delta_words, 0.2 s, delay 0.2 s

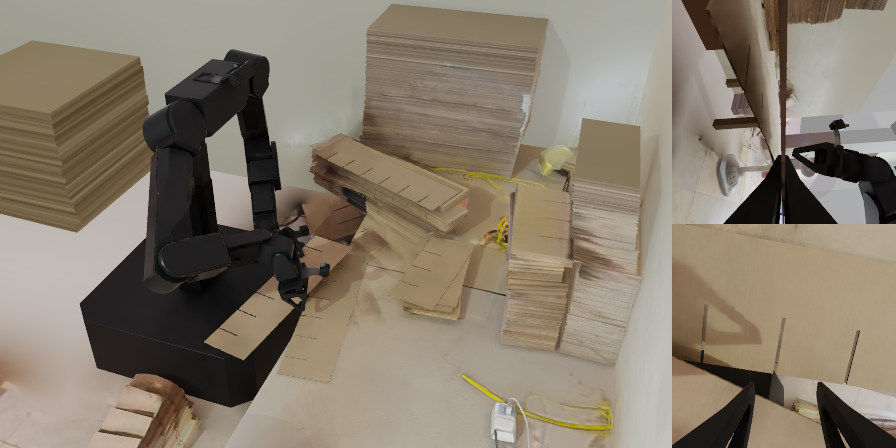R -91 1214 1407, 28 96 -3, -6 -1 -100, 48. L -106 1244 1651, 67 -4 -74, -7 -100 -2, 1. Camera 1274, 0 56 83, 100 0 0

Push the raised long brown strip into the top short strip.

R right 31 up 137 away 16 tipaway 7 ccw 10 tipright 8 open 2 L right 60 up 105 near 9 tipnear 10 cw 7 tipright 23 close 1
